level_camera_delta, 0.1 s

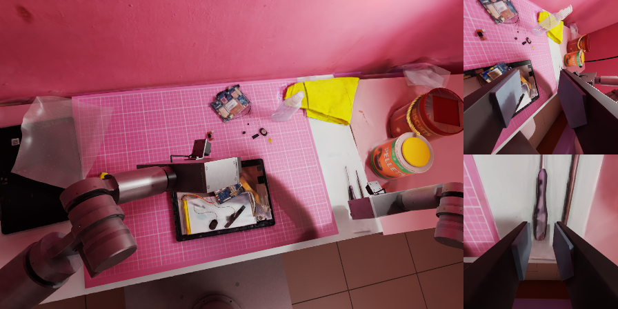R 459 711 62, 0 100 0, 98 0 18, 24. L 86 570 125, 70 65 29, 70 -71 -11, 41. Camera 743, 16 95 25, 99 -17 0

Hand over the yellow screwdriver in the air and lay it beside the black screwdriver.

R501486501500501500518 L500500500500500500501
